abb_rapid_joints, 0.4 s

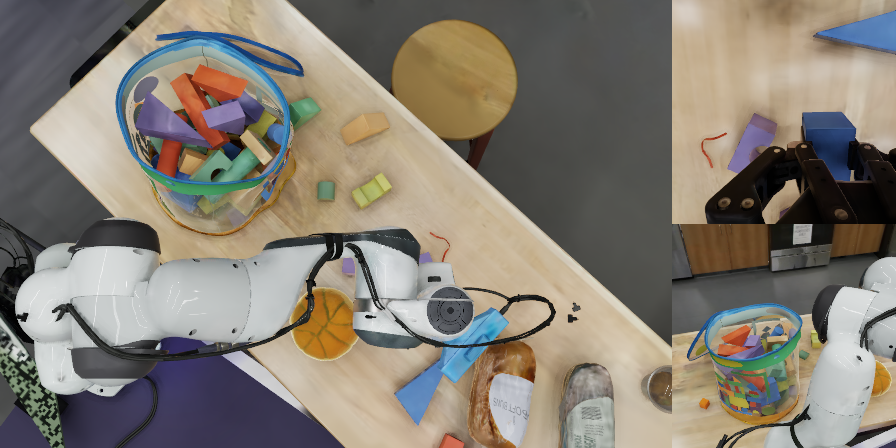R joints -51 16 -7 -108 4 125 -139, 523 335 96, 0 1 -100, -18 -98 -1, 31. Camera 421 216 1436, -10 14 -99, 85 53 -1
MoveAbsJ [-50.8,16.1,-7.2,-108.1,3.8,125.0,-139.4], vmax, fine, tool0;
g_MoveTo 30.6;

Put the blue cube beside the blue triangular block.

MoveAbsJ [-50.6,17.5,-7.3,-106.7,3.0,124.7,-138.2], vmax, fine, tool0;
g_MoveTo 0.0;
